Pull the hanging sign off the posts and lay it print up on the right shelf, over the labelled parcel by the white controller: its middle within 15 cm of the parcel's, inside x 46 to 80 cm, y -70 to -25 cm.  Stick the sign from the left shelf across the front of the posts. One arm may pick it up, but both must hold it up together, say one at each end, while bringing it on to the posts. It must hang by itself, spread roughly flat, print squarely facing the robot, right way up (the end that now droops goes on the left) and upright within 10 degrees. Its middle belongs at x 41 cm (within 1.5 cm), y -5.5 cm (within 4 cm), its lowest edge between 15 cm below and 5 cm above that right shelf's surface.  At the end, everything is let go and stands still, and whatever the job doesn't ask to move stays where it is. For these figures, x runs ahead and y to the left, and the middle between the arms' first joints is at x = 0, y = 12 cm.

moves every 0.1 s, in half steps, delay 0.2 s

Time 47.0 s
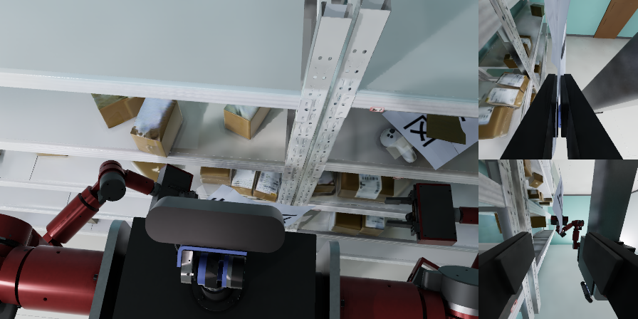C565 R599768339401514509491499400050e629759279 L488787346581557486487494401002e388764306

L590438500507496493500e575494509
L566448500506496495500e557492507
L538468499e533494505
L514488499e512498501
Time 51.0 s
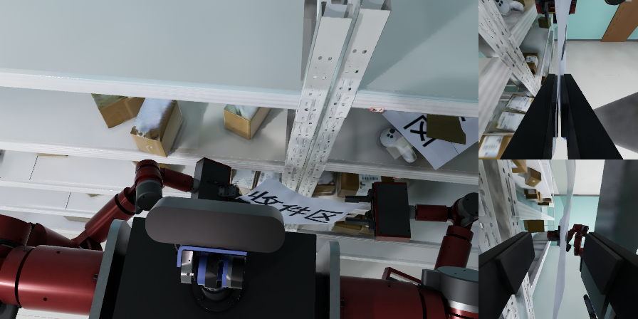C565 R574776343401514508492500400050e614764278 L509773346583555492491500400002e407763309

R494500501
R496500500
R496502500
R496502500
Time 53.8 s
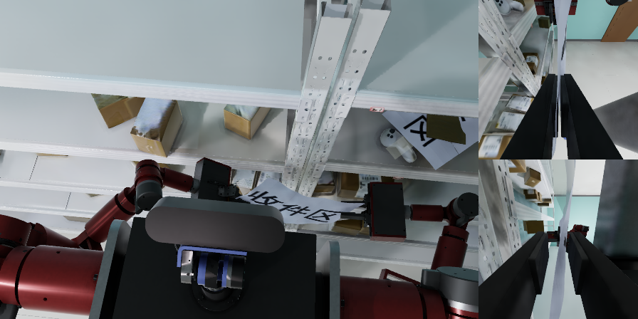C565 R572776343401514508492500400019e612765277 L509773346583555492491500400002e407763309

R500500500500500500495
R500500500500500500495
R500500500500500500495
R500500500500500500495
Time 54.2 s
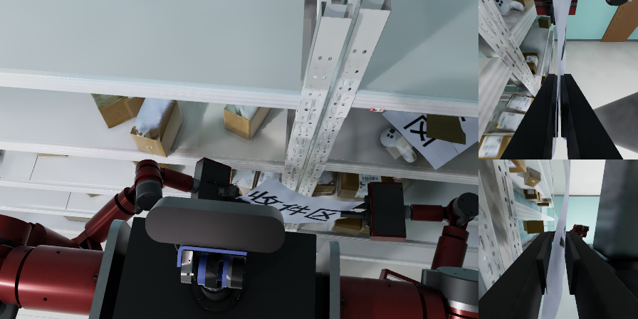C565 R572776343401514508492500400012e612765277 L509773346583555492491500400002e407763309

R500500500500500500495
R500500500500500500495
hold
hold
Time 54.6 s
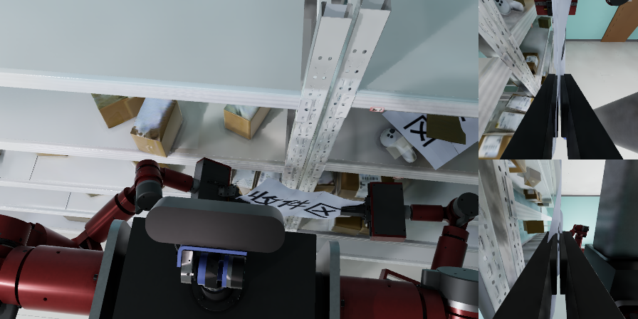C565 R572776343401514508492500400002e612765277 L509773346583555492491499400002e407763309

hold
R500500500500500500507
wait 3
R503490506498504496500 L503498508502496496500
R503480512497508492500 L505498516503490492500
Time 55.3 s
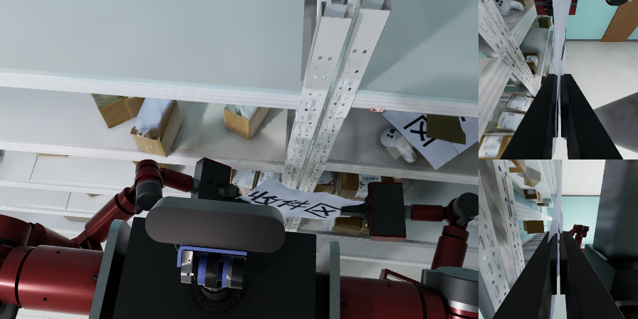C565 R572776343401514508492500400002e612765277 L509773346583555492491500400002e407764308

R503478512497510492500 L505498516501490490500
R505478512495510492500 L507498515501492490500
R505478512495510492500 L508498517501490492500
R503478514497510490500 L505498516501490492500
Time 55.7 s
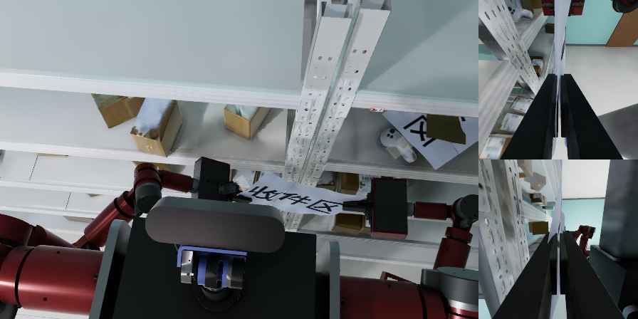C565 R573771346403520515485498401002e612765276 L510772350587549499498502400002e406765305

R503480512497508490500 L505500514501492492500
R503480512497508492500 L505500516501490492500
R503478514497510492500 L505498516501490492500
R505478514497510492500 L505498516501492492500
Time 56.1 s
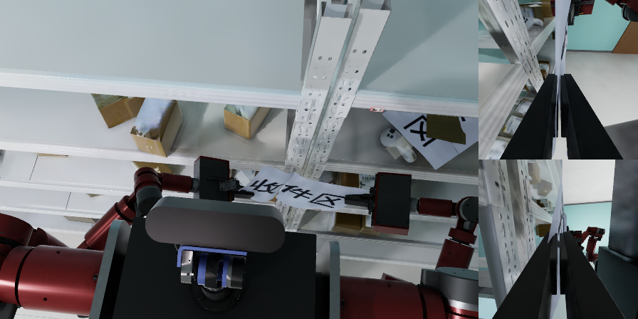C565 R573767349406527521477496403002e612765275 L512772354590543507506504400002e407765301

R505478512497508492500 L506498518501490490500
R503476514495510490500 L505498516501490490500
R503482512497508492500 L505500512501492494500
R503482510499506494500 L505500512501494494500
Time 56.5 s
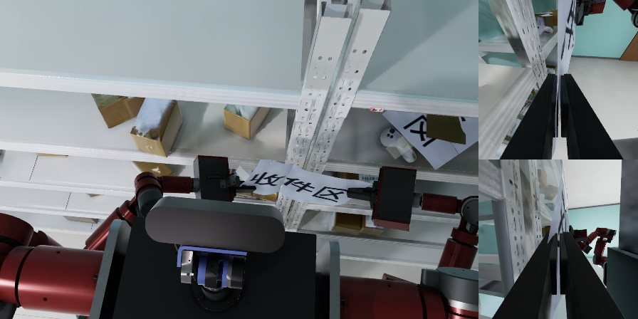C565 R574762352410534527469495405002e613764276 L513771357592536514513504401002e408766297

R503478514497508492500 L507498513499492492500
R501478516499508492500 L507498515499492492500
R502478518499508492500 L507498515499492492500
R501478516497508492500 L508498517499492492500
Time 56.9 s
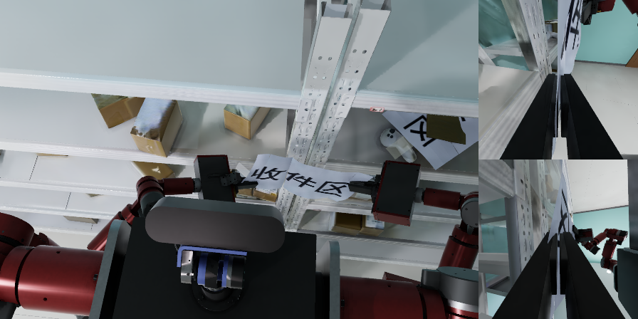C565 R575758355414539532463496407002e614764279 L514770360593530520519504402002e409766294

R503478516499508490500 L507498515501492490500
R503486510499504494500 L505498510499494494500
R501486510500504496500 L505500510498494496500
R501480516499508492500 L507498515499494492500
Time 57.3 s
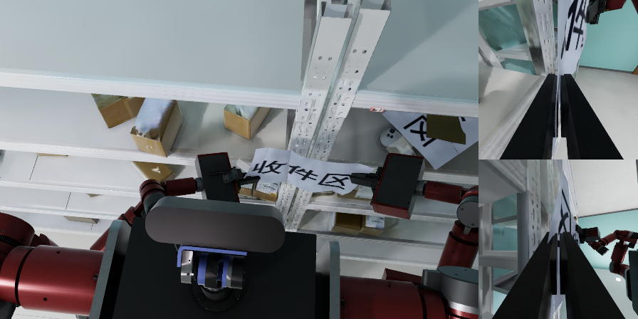C565 R575754358418545536458497409002e616762282 L516770364594525525525503403002e410766292

R502478518499508492500 L507496515499494492500
R501478516499508492500 L507496515499492492500
R501478516501506492500 L507498515499492492500
R501480516501506492500 L507498513499494492500
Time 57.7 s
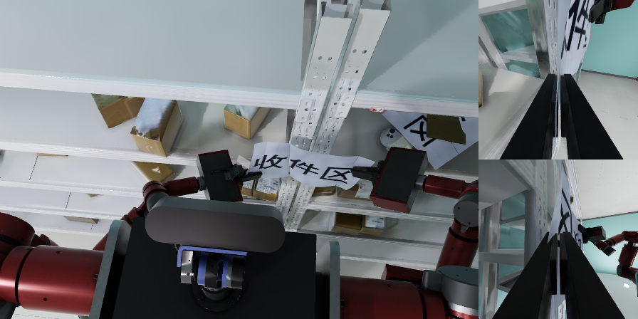C565 R576749361423550540452498412002e617761286 L517769367593519530530501405002e412766292

R501484512499506494500 L505498510499494494500
R501488512500504496500 L505500512498496496500
R501490514500504496500 L505500514500496496500
R501488514500504496500 L503498514500496496500
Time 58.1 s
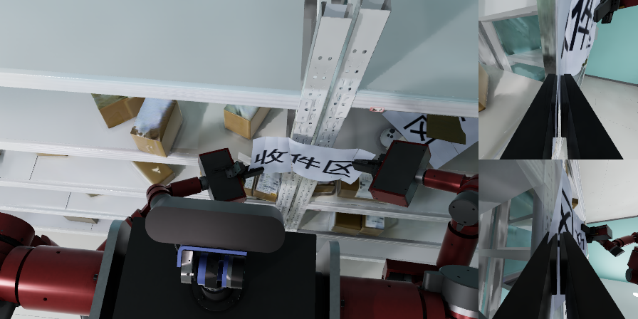C565 R576746364427553543449500414002e618759291 L519769370593515534534499406002e413765291

R501490512500502496500 L505498510500498496500
R501490510500502496500 L503498510500498498500
R501492510 L503500510500496498500
R501492510500502496500 L503500510
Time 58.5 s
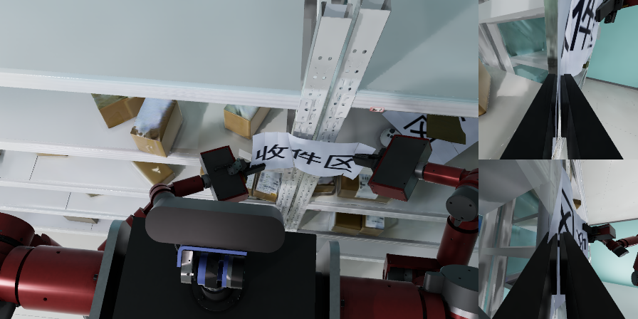C565 R576744367430556545447501415002e619757294 L519768373592513536537498407002e414765292

R501494508 L503500506498498498500
R500496504 L502498504
R500498504 L500500504e491502511
R501500508 L501500506e489502515
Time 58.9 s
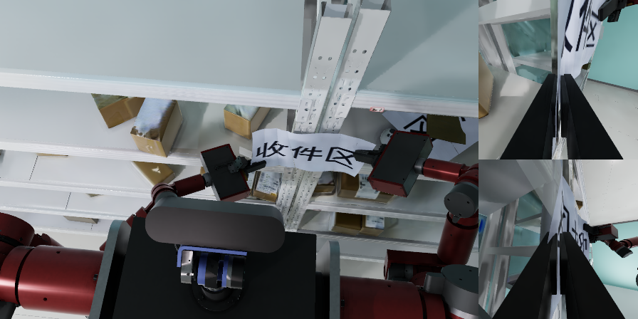C565 R577743368431557545446502416002e619756297 L520768374592512538539497408002e415765293

R501500508 L501502506
R501498506 L501500508
R501498506 L501500506
R501500506 L501500506
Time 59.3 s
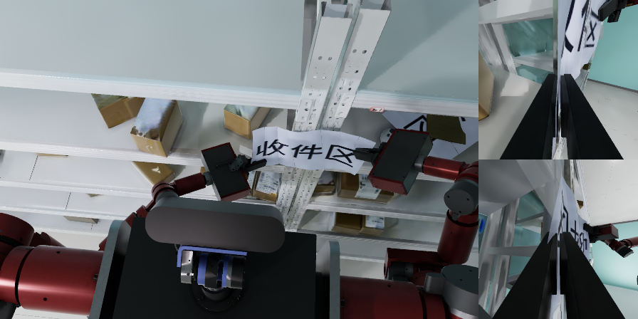C565 R577743370431557545446502416002e619756297 L520768375592512538539497408002e414765295

R500500504 L501500506
R500500504 L500500504
R501500506 L500502504
R501498506 L500502504
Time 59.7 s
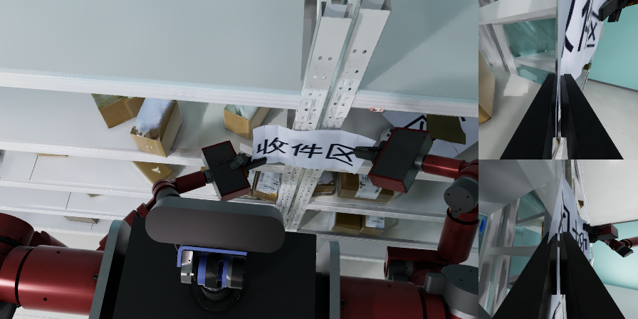C565 R577743371431557545446501416002e619756298 L520768376592512538538498408002e414765296

R500498504 L500500504
R500500504 L500500504
R500500504 L500500504
R500498504 L500500504
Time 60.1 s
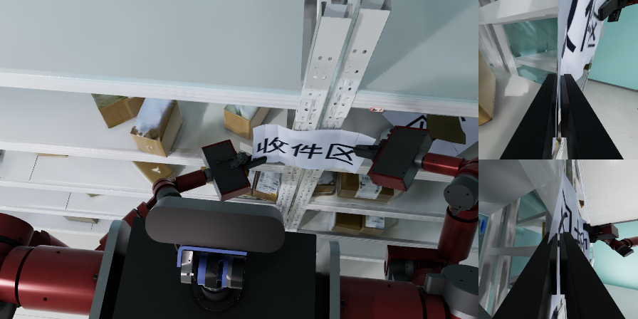C565 R577743371431557545445501416002e619755299 L520768377592512538538498408002e414765297

R501498506 L501500506
R501500506 L501500506
hold
hold
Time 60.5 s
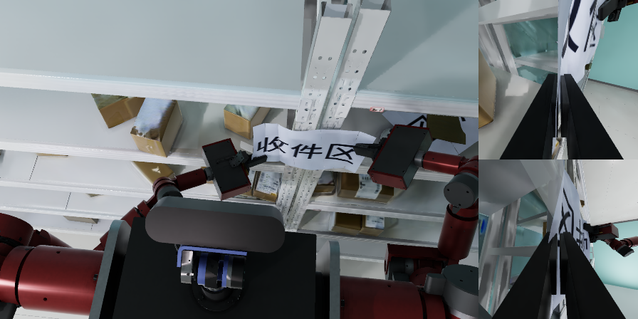C565 R577743372431557545446501416002e619755299 L521768378592512538538498408002e414764298

hold
hold
hold
hold
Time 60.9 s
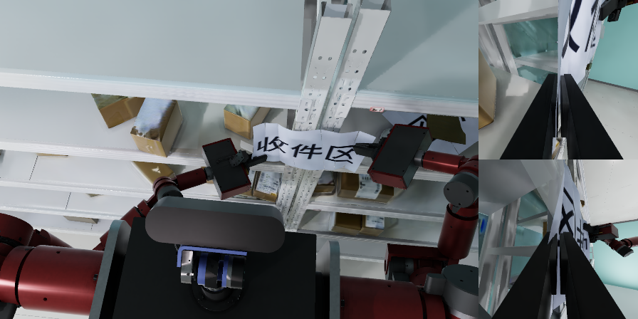C565 R577743373431557545446501416002e619755299 L520768378592512538538498408002e414764298

hold
R500500500500502500523 L498500500500500498525
R500500500500502500523 L498500500500500498525
R498500498498500500508 L500502498502500502511
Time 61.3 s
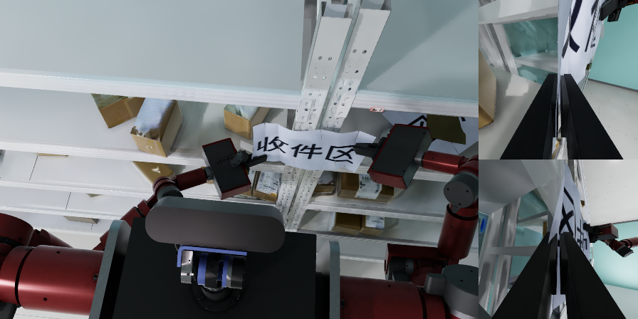C565 R577742373432557546446503416017e619755299 L520768379592511538539496408015e414764298

hold
hold
hold
hold
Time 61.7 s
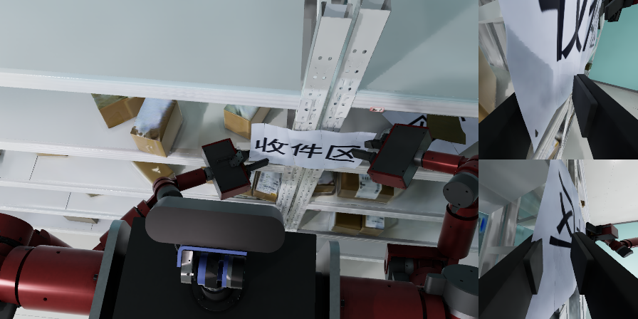C565 R577743373432557545446502416025e620755299 L520768378592511538539497408027e413765298

R502500500
R511500493 L488500495
R521500486 L477500490
R521500488 L477502490
R521500486 L479502490
